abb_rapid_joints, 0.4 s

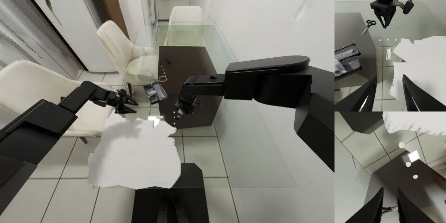R joints -67 14 105 -71 7 63 10, 538 -72 55, 3 -1 -100, 50 87 0, 23. L joints 36 -38 -38 63 -2 -79 19, 527 203 122, -3 -84 -54, -100 4 0, 44. Torso joints 20. Base. Camera 220 25 609, 51 0 -86, 1 -100 0
T_ROB_R: MoveAbsJ [-67.1,13.5,105.3,-70.6,7.2,63.5,9.6], vmax, fine, tool0;
T_ROB_R: g_MoveTo 23.2;
T_ROB_L: MoveAbsJ [35.8,-37.6,-37.9,62.8,-2.1,-78.9,19.0], vmax, fine, tool0;
T_ROB_L: g_MoveTo 43.9;
Set_torso [20.0];
Set_base [0.0,0.0,0.0];

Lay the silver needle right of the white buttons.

T_ROB_R: MoveAbsJ [-63.3,22.2,102.2,-81.5,5.2,64.9,17.8], vmax, fine, tool0;
T_ROB_R: g_MoveTo 23.8;
T_ROB_L: g_MoveTo 44.4;
